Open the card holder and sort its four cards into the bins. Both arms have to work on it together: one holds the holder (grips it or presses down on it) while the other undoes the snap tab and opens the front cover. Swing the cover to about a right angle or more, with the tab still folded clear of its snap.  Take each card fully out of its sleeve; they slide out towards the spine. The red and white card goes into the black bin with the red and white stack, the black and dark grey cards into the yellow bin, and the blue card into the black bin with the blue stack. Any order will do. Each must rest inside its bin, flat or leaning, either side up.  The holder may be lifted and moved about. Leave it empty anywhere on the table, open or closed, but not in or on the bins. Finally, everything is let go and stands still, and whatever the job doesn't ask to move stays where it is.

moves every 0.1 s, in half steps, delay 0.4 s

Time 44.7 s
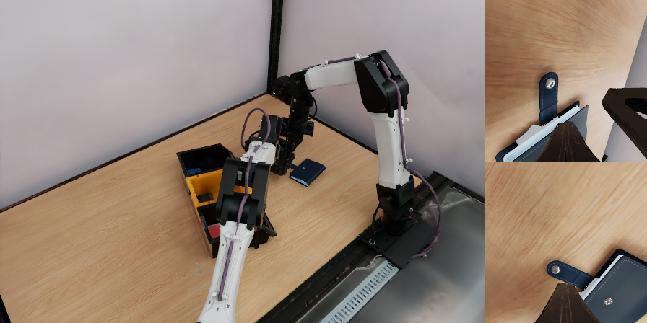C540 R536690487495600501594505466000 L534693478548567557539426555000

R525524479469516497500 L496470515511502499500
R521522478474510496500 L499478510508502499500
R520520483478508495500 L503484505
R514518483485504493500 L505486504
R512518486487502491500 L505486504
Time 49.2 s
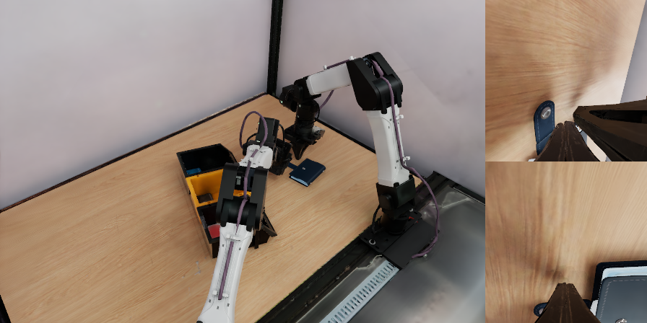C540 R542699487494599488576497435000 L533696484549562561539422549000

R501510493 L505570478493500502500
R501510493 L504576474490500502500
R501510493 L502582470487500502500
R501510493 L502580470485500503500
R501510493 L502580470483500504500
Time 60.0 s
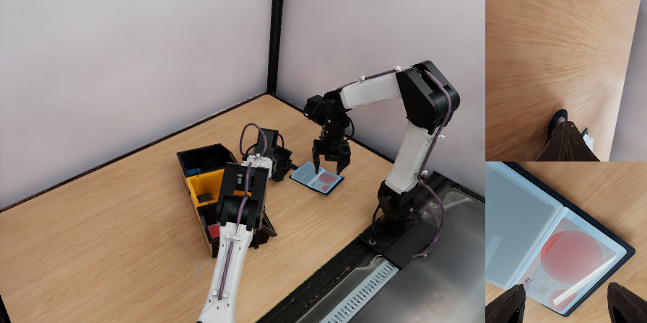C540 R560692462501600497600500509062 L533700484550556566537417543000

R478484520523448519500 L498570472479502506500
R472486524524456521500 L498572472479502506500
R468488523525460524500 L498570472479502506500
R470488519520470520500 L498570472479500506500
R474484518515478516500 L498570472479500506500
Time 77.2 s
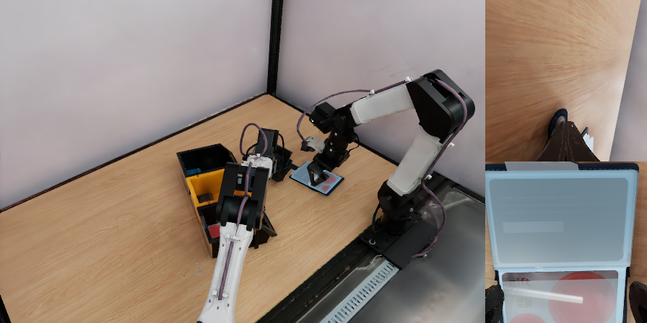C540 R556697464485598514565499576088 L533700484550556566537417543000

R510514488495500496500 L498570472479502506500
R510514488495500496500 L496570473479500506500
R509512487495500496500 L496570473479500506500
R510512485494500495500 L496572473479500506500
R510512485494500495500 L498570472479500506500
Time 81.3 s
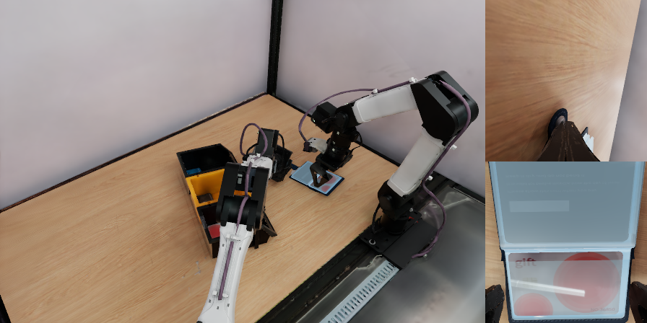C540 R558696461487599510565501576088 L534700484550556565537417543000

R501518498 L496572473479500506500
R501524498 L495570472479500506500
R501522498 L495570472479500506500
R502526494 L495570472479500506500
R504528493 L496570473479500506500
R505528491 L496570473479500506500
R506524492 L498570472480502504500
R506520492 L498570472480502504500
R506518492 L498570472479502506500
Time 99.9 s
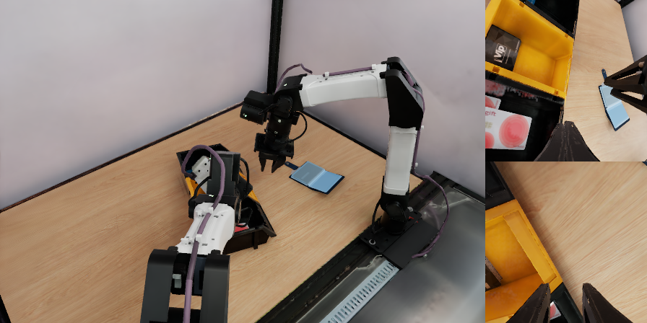C540 R515675448486599507598515486023 L490660416507559580566436541000

R545522543487524497500 L545504562503508484500
R547532540487524494500 L546508560501508483500
R544538540485524493500 L546506563500508482500
R548542551485528493500 L556508576500508479500
R540536542487524494500 L546508560500508484500
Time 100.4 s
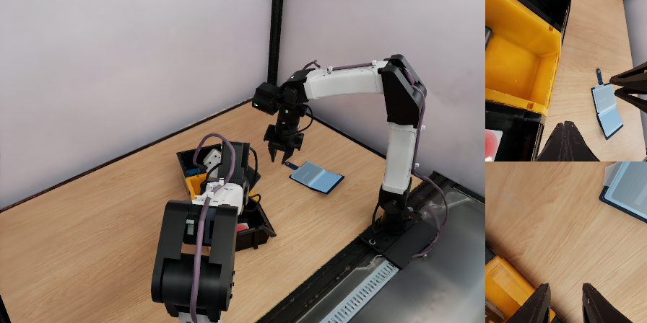C540 R524677461489599506594512468023 L497666428513562578562434543000

R539532544488524495500 L547512556499508483500
R536530547490526497500 L547512559499508483500
R542534559490530497500 L556512573498508480500
R533526551491526498500 L547514556499508483500
R525518548496518499500 L548518551494508482500
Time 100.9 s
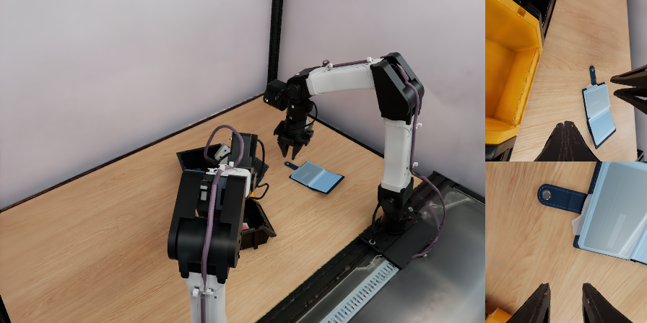C540 R533683470496600503588505453023 L503671438519564575557431544000

R515510544499512502500 L548516554494508482500
R518510550500510500500 L557516572494510479500
R518510541498508499500 L545520549493510484500
R512506529 L547534540489510485500
R501500514 L547536540487510484500
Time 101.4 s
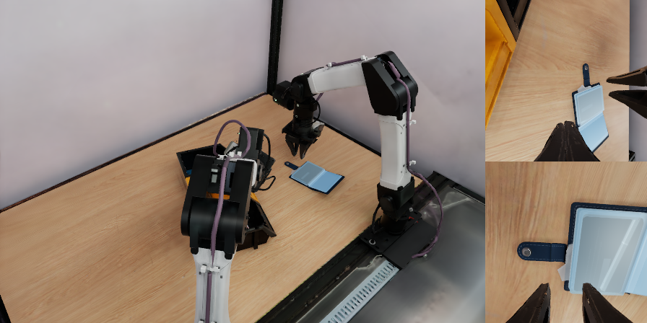C540 R540689479500600499580499440023 L511675453527563573551426544000

R496496507 L556532558487510481500
R496496507 L546528542489508485500
R504502501493498499500 L544534538486510486500
R511506493488500498500 L542532533486510486500
R516510487483502496500 L546526544487510484500
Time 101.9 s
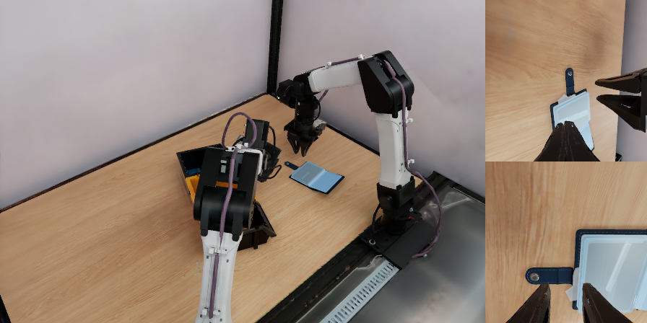C540 R542690483501600499577499437023 L518679464534562570547424545000

R517510480481502497500 L543530536486508486500
R511506481483500499500 L534530513486508488500
R510504479483500499500 L529526506488508490500
R510504479482502500500 L526520504489508491500
R508504478482502500500 L524514512492506491500
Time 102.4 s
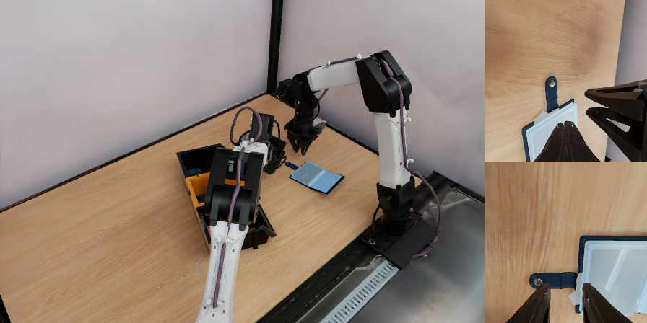C540 R543691485502600497577496436023 L525684475540562567542422547000

R509506477482502500500 L523514509492506494500
R508504478483502499500 L522518505492506494500
R507502480484502500500 L523518504492506494500
R507502480484502500500 L521516502492508494500
R508502478484502500500 L520516504492508494500
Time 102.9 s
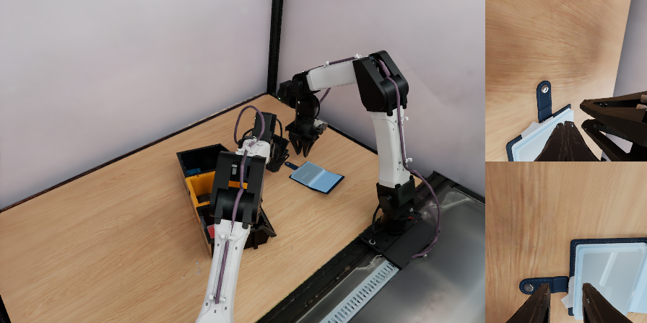C540 R544692484503600491577492436023 L528686478544563564540422549000

R507500480486502501500 L517512499492506494500
R504500483489502501500 L514512493493506496500
R503498484489502501500 L511510491493506496500
R503498484490500502500 L512506492495506496500
R503498484490500502500 L511506493497506497500
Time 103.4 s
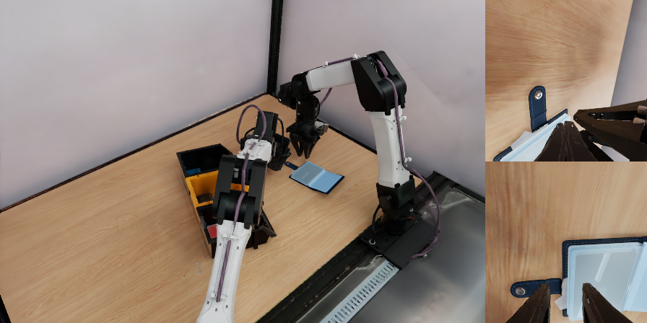C540 R545693483505599487576488436023 L530688481546563563539422550000

R503500484492500501500 L509508492497504497500
R502500488494500500500 L509508492
R502500491 L507508495
R501500496 L504508495
L500508497
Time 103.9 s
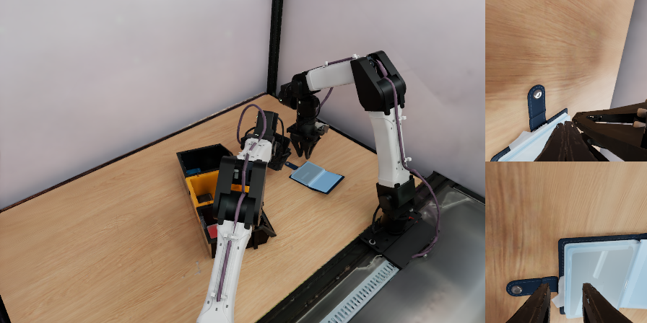C540 R545693482504599484576487437023 L530688481547563562539423550000

L498506499
L498504499
L498504499
L498504499
L498504499
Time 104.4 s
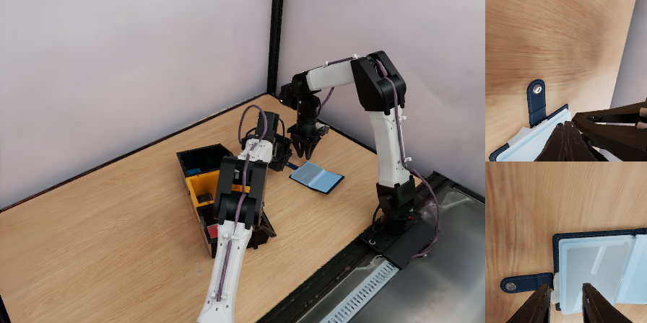C540 R545693481504598482576486437023 L532689480548563560539423550000

L498504499
L498504499
hold
hold
hold
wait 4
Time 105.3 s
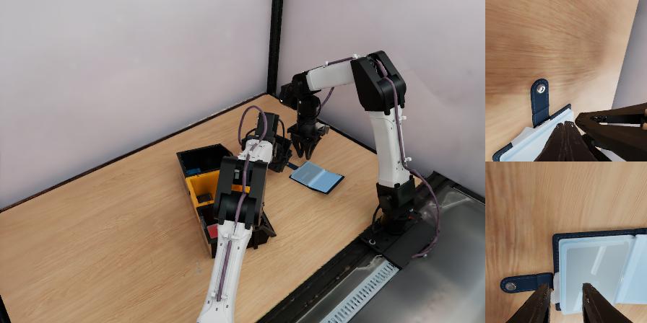C540 R546693480504598482576486437023 L532690480548564560539423551000

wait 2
R503508503 L510500513500502500500
R506518502 L521504525500504500500
R507524504 L524516528
R505526507 L520532517500506500500
R502526510 L510544501496504502500
R499526510 L503540500
R498526512 L503532503
R498524512 L502528504
R499520510 L500532500
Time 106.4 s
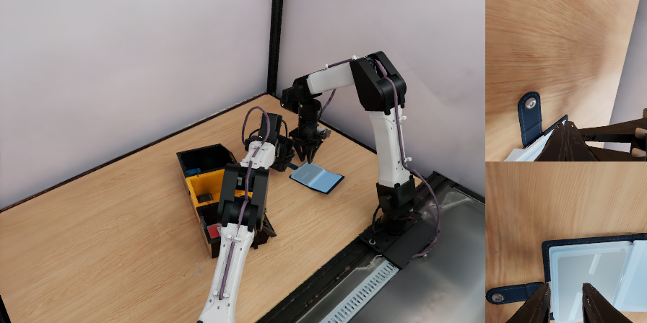C540 R547696479504598481576485437023 L535695483549564559539423551000

R499516507 L500540494
R499512507 L498530496
R499510507 L494540485
R500510506 L491548477492500504500
R500510506 L489554470488500505500
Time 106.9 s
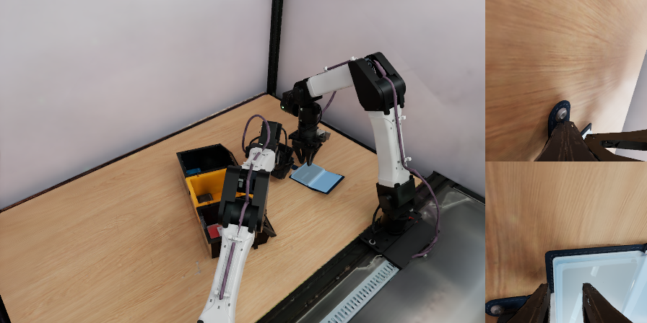C540 R547698480503598482576486437023 L535700484550562560539422549000

R500510506 L487556468485500506500
R500508506 L487560466482500506500
R500506506 L486566464479500506500
R500506506 L485572461478500507500
R500506506 L484576460477500509500
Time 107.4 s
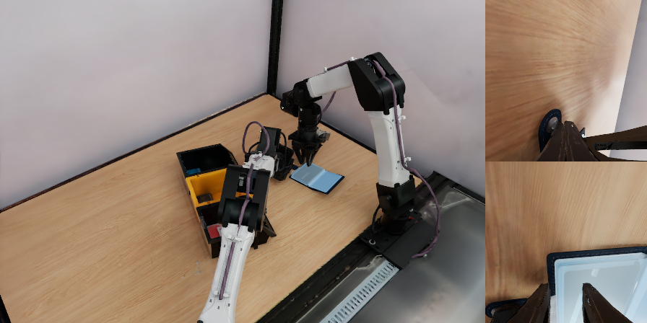C540 R547699480503598482576486437023 L536700485552556565537417542000

R502506504 L484576460475500508500
R502506504 L484574460474500509500
R500506506 L485576461472500508500
R500506506 L484576460471500509500
R502506504 L484576460471500509500
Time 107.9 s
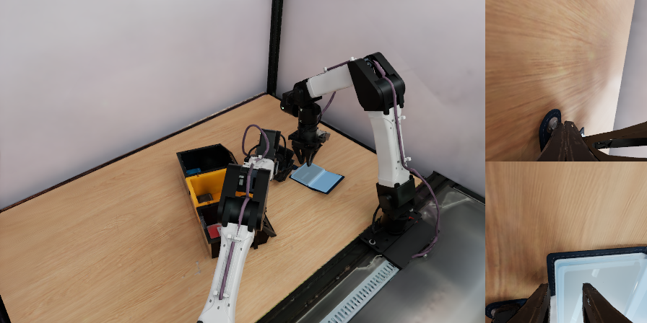C540 R547699480503598482576486437023 L536700485552553567536416539000

R500506506 L484576460471500509500
R500506506 L484576460471500509500
R500506506 L484576460471500509500
R500506506 L484576460471500509500
R511504496497500495500 L485576461471500509500
R520500488494500492500 L484576460471500509500
R530498481490500487500 L484576460471500509500
R540496471487500484500 L484576460471500509500
R540490471487500484500 L484576460471500509500
R540484471489500485500 L484576460471500509500
R535478472490500487500 L484576460471500509500
R536474470490500487500 L484576460471500509500
R537470469490500487500 L484576460471500509500
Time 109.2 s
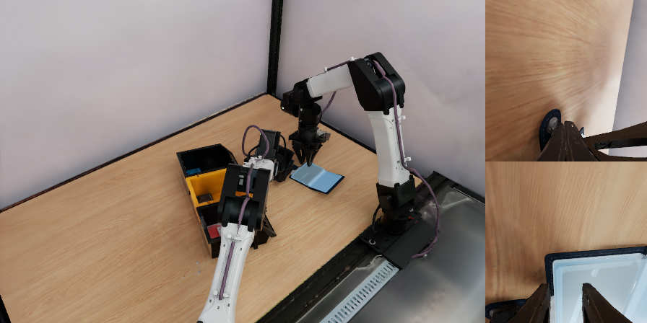C540 R548699480504598481576485437022 L536700485552553567536415539000

R537464469490500487500 L484576460471500509500
R538460467490500487500 L484576460471500509500
R540456466490500487500 L484576460471500509500
R541452464490500487500 L484576460471500509500
R544450464490500487500 L484576460471500509500
R545448462490500487500 L484576460471500509500
R548450459489500485500 L484576460471500509500
R550450456489500485500 L483576462471500509500
R553450453489500485500 L483576462471498509500
R557450449489500485507 L483576462471498509500
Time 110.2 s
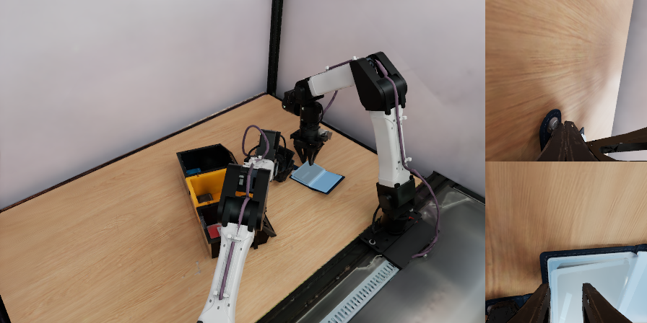C540 R548697479504598482576485437022 L536700485553553566536415539000

R561452444486500486507 L483574462473498511500
R575454430486498483508 L483574462471498509500
R587458419484496481500 L483574462471498509500
R590478416488496487500 L483574462471498509500
R581492427495496493500 L483574462471498509500
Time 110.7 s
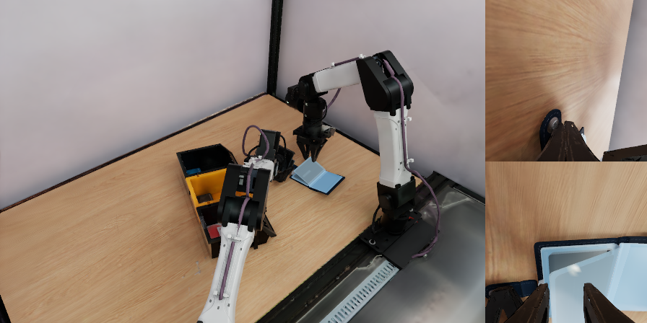C540 R551692478503599483576487436029 L536700484553553566536415539000

R561498444 L483574462471498509500
R536518467506496502500 L483574462471498509500
R512532489513496509500 L483574462471498509500
R477516509527490515500 L483574462471498509500
R447490526534486518500 L483574462471498509500
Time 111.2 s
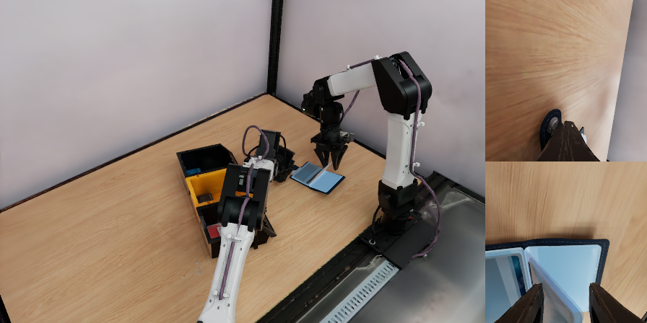C540 R567692464512596473574473438032 L536700484553553566536415539000

R437472534536486520500 L483574462471498509500
R433468530533484517500 L483574462471498509500
R443464527528488516500 L484574463471498509500
R447462526527490515500 L484574463471498509500
R450460525525494514500 L483574462471498509500
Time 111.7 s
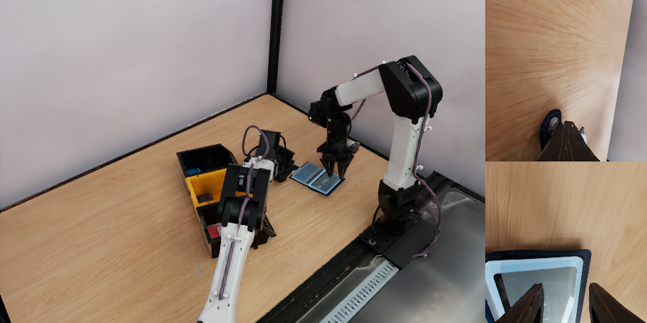C540 R565696463508598483579483441032 L536700484553553566536415539000

R457460526524496512500 L483574462471498509500
R465464523518452513516 L483574462471498509500
R475466521514408512516 L483574462471498509500
R480468517511368512522 L483574462471498509500
R480468517509344511512 L484574463471498509500
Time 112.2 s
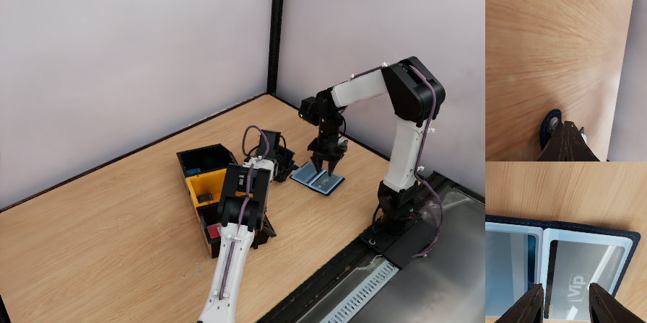C540 R558694465504600492584493447032 L536700484553553566536415539000

R480468517509332511519 L483574462471498509500
R480468517508326512512 L483574462471498509500
R474470518517360514519 L483574462471498509500
R469470518523398519512 L483574462471498509500
R463472519527430523516 L483574462471498509500
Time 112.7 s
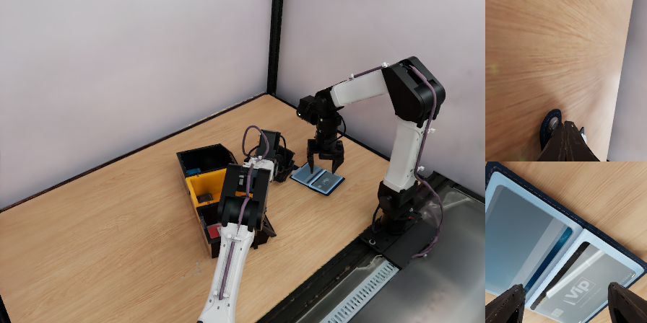C540 R557694466503600494600497507062 L536700484553553566536415539000

R464476514529448525509 L483574462471498509500
R468482510522464521506 L484574463471498509500
R465482510522470521500 L483574462471498509500
R461482512523470525500 L483574462471498509500
R465480510520476522500 L483574462471498509500
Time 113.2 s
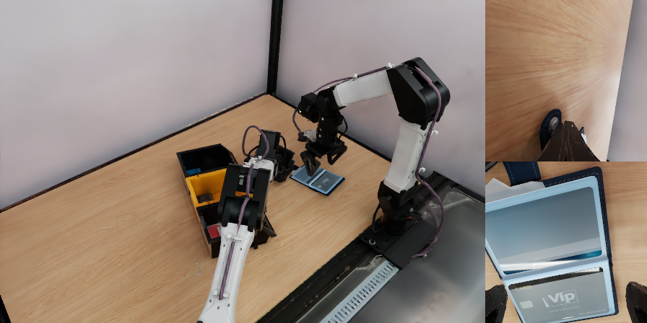C540 R555693468498600502577501563089 L536700484553553566536415539000

R468478507516482519500 L483574462471498509500
R469476508510488516500 L484574463471498509500
R471478504507492514500 L484574463471498509500
R473480501507494514500 L483574462471498509500
R476480501505494512500 L483574462471498509500
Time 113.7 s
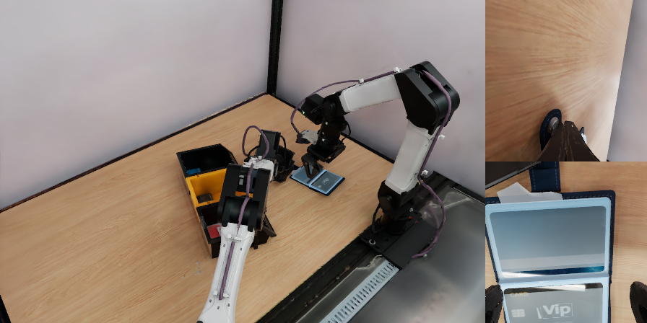C540 R554693469492599510568499573089 L536700484553553566536415538000

R479480500505496512500 L483574462471498509500
R484486500504498508500 L483574462471498509500
R492492501 L484574463471498509500
R496500499 L483574462471498509500
L483574462471498509500
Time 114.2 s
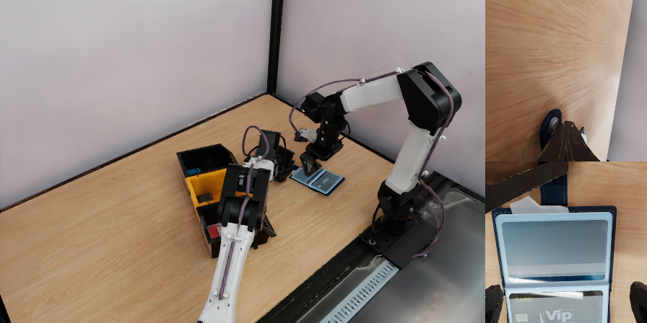C540 R552691470487598512566500575089 L536700484553553566536415538000

L483574462471498509500
L483574462471498509500
R499516502 L483574462471498509500
R496528502 L484574463471498509500
R496530502 L483574462471498509500
R497538497 L483574462471498509500
R498538499 L484574463471498509500
R498538499 L484574463471498509500
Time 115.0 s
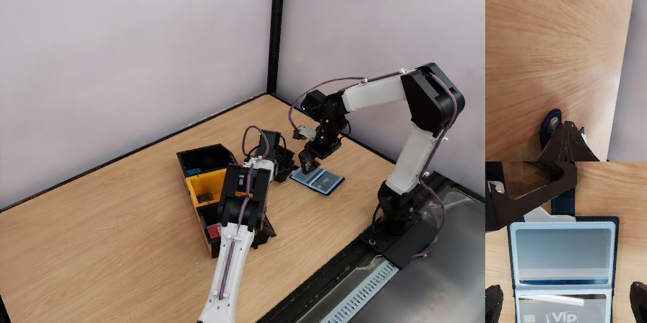C540 R550691470484598514565500576089 L536700484553553566536415538000

R501536498497504497500 L484574463471498509500
R503532500497504497500 L484574463471498509500
R503530500 L483574462471498509500
R504530498 L483574462471498509500
R505532497497504497500 L484574463471498509500
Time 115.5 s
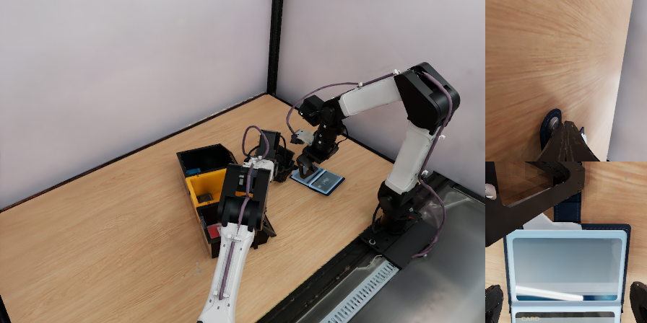C540 R549696470484598513564500577089 L536700484553553566536415538000

R505526497497504497500 L484574463471498509500
R505520497497504497500 L484574463471498509500
R505514497497504497500 L483574462471498509500
R507516495495504496500 L483574462471498509500
R508516494495504496500 L484574463471498509500
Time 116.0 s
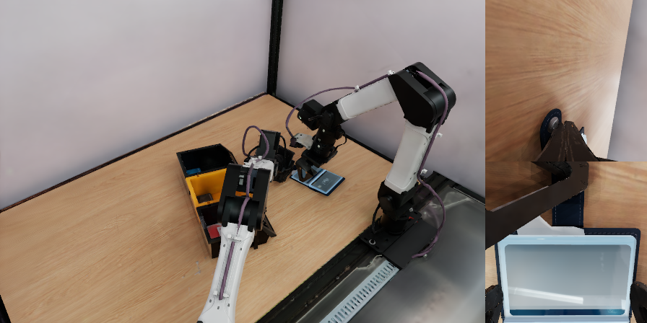C540 R549699470484598513564500577089 L536700484553553566536415538000

R508516494495504496500 L484574463471498509500
R508514494495504496500 L483574462471498509500
R508514494497504495500 L483574462471498509500
R509514492497502495500 L484574463471498509500
R509514492497502495500 L484574463471498509500
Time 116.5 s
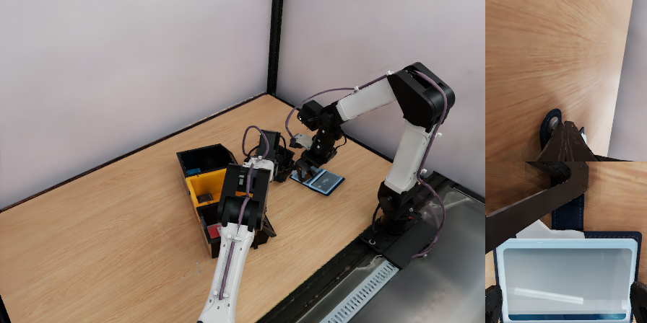C540 R548699471483598514565500576089 L536700484553553566536415538000

R509514492497500495500 L484574463471498509500
R509514492495500496495 L483574462471498509500
R509514492495500496495 L484574463471498509500
R509514492497500495494 L484574463471498509500
R509514489495500493494 L484574463471498509500
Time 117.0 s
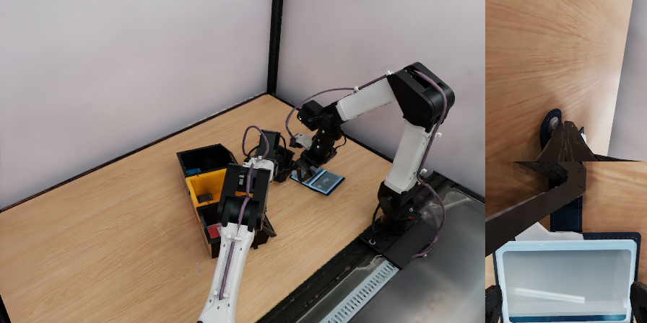C540 R548699471483597514566500575089 L536700484553553566536415538000

R509512489494500495495 L484574463471498509500
R509512489494500495494 L483574462471498509500
R509512489494498495495 L483574462471498509500
R509512489494498495495 L484574463471498509500
R509512489494498495507 L484574463471498509500
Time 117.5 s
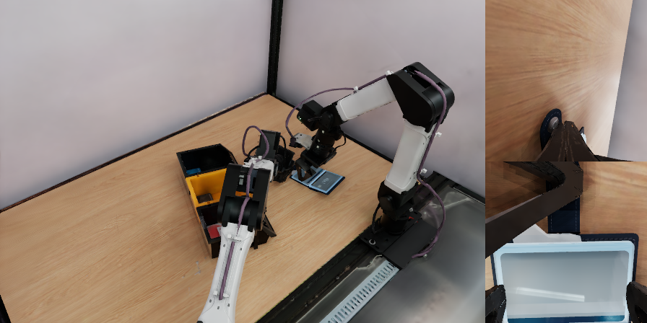C540 R548699471483597515566500575084 L536700484553553566536415538000

R509512489495498496500 L484574463471498509500
R509512489494498495500 L483574462471498509500
R509512489494498495500 L483574462471498509500
R509512489494498495500 L484574463471498509500
R509512489494498495500 L484574463471498509500
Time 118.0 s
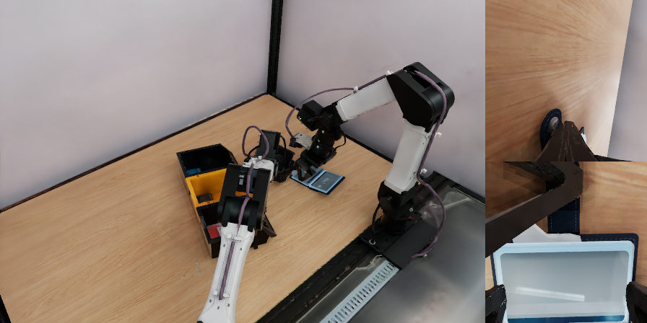C540 R548699471483597515566500575084 L536700484553553566536415538000

R509512489495498496500 L484574463471498509500
R509512489495498496500 L484574463471498509500
R508506491494498495500 L483574462471498509500
R506502492494498495500 L484574463471498509500
R505494494495498496500 L484574463471498509500
R504488495495498496500 L483574462471498509500
R507484495494498495500 L483574462471498509500
R508478494495498496500 L484574463471498509500
R515478489 L484574463471498509500
R521478484 L484574463471498509500
R528478476 L484574463471498509500
R533478470 L483574462471498509500
R536472467 L484574463471498509500
R537466469 L481574463471498509500
R540460468495498496500 L481574463471498509500
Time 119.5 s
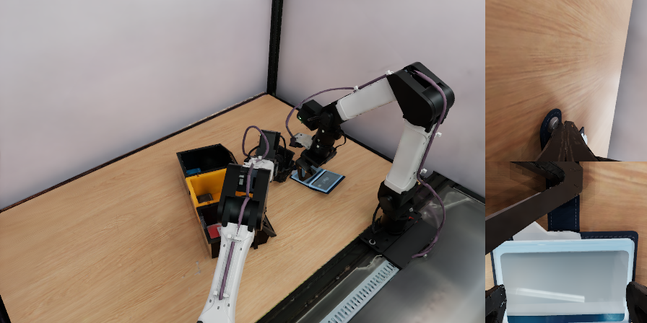C540 R549698470484598514566500575084 L536700484553553566536415538000

R533450476 L483574465471498509500
R523458485 L481574463471498509500
R516468490 L483574465471498509500
R508476496 L484574463471498509500
R504478501 L483574465471498509500
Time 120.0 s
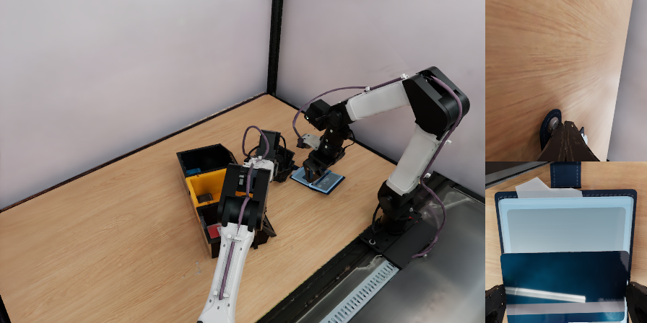C540 R554694465485598513567500575084 L536700484553553566536415538000

R502478504 L481574463471498509500
R500478506 L483574465471498509500
R496478507505498504500 L483574465471498509500
R495482509 L481574463471498509500
R494486508 L483574465471498509500
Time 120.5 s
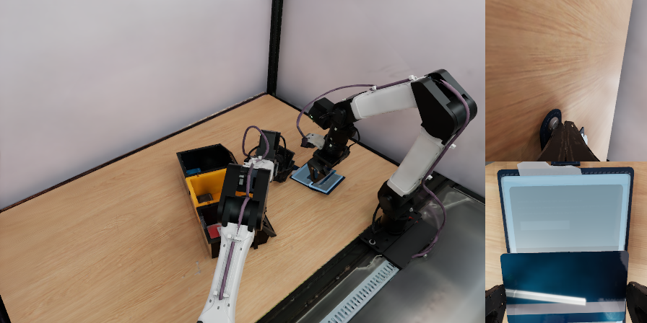C540 R556693463487599511567501575084 L536700484553553566536415538000

R496494505 L483574465471498509500
L483574465471498509500
L483574465471498509500
L483574465471498509500
L481550463471498509500
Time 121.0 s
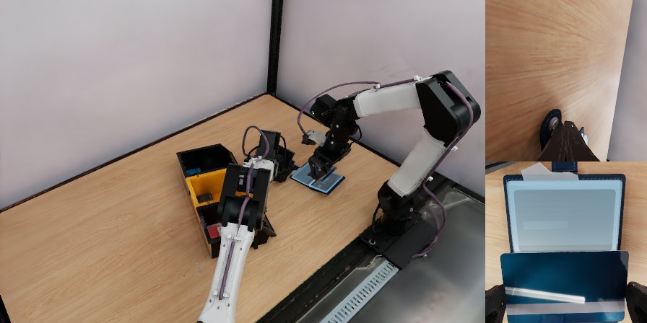C540 R556690464485598512566500575084 L536700484553553566536415538000

L479526463471498509500
L476498464471498509500
L473470464473498511500
L473458470477498509500
L469436463487498510500
L461414459497498510500
L462406465504498508500
L456388465515498510500
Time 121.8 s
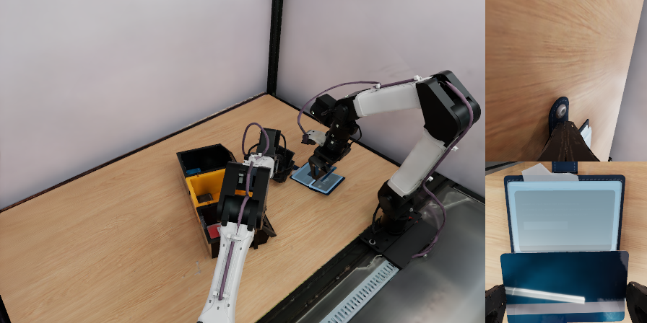C540 R556690463485598512566500575084 L535700480552560561538420547000

L450382466522498511500
L445384456527496512500
L446372462534496513500
L445364469539496512500
L445366469541498514500
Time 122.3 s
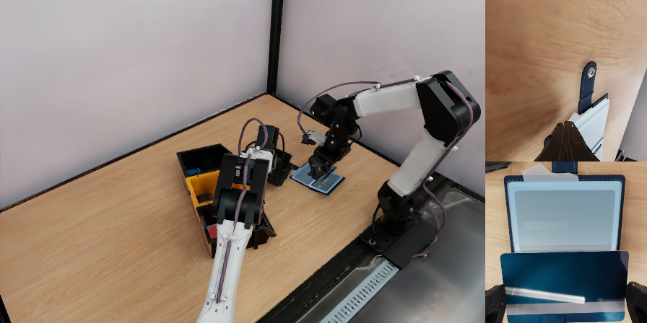C540 R556690463485598512566500575084 L530698468547570554543429556000

L458384491538498508500
R482494503500502500500 L458390488536498510500
R465488504499506502500 L457396482535498511500
R448482506497510503500 L449400462532496514500
R460492500496510502500 L457400479532498512500
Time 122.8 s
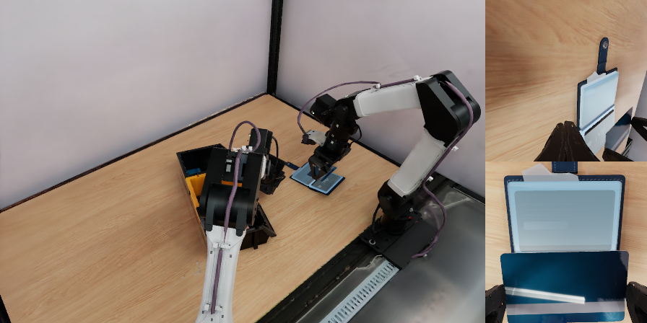C540 R556690463485598512566500575084 L521688454541571558547430553000

R455494494493514499500 L458390485538496511500
R446492493490516499500 L456394481537496513500
R424482496492518501500 L447404458534496516500
R444490497493516499500 L457408477531496513500
R449492496491520498500 L456402478534496513500
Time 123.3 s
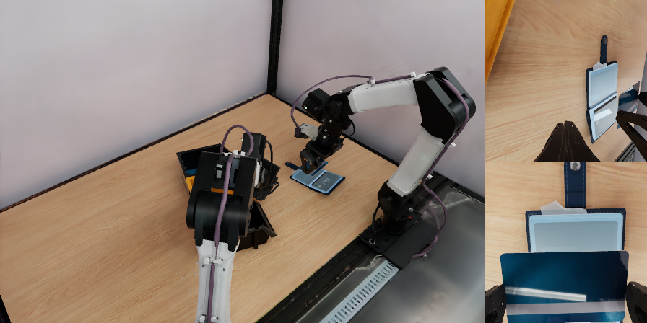C540 R549687465482597514568502573084 L515681445536569563551429549000

R447492492490522497500 L454404477534496516500
R429486495488522498500 L447414455531496519500
R446492496491518498500 L455418472530496515500
R450494497493520496500 L455412472531496516500
R450494494491522495500 L455418467528496516500
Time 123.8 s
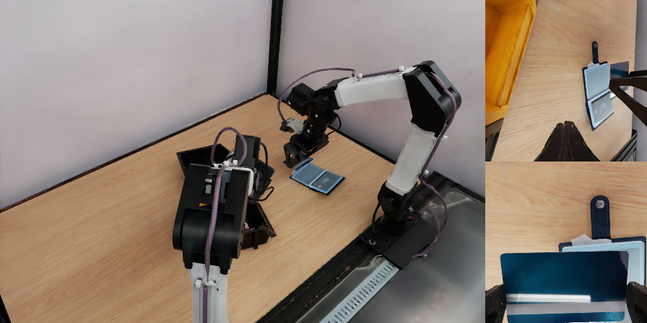C540 R535682466479597513573507568084 L508675434530567568555430545000

R431488494490522497500 L446426449527494520500
R447494494493516496500 L456428465525496516500
R451496495494518495500 L454426464525496516500
R450500494492520494500 L451434459521496518500
R432494497493522496500 L443440441519494521500
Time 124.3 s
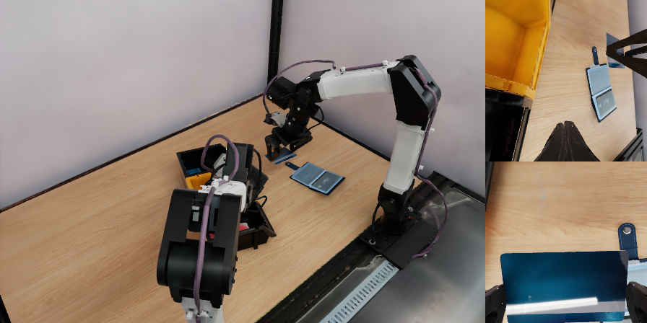C540 R519676467475596512579513560084 L500666422522562575561431539000

R447500497494516495500 L455444454519494518500
R450504497495518493500 L457438455520496517500
R449508499494518492500 L455446451519496518500
R429504500495520493500 L445450438516494521500
R447510497495516493500 L456452453516496519500
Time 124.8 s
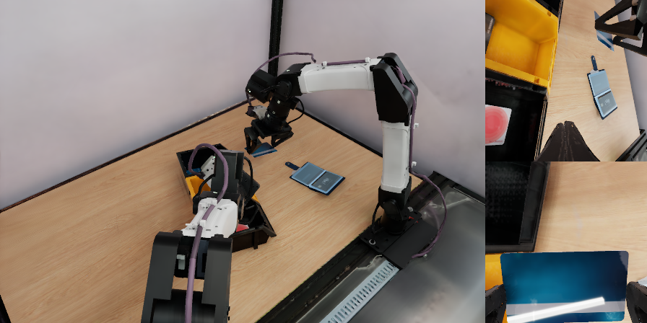C540 R506672468472595512583517554084 L494659413516557581565432534000

R451514495495516493500 L458448451517496520500
R450516497495518490500 L456454447514496520500
R429512503495520493500 L448456432513494522500
R446516499496514492500 L459456449513496519500
R455524494495514490500 L462456449513496519500
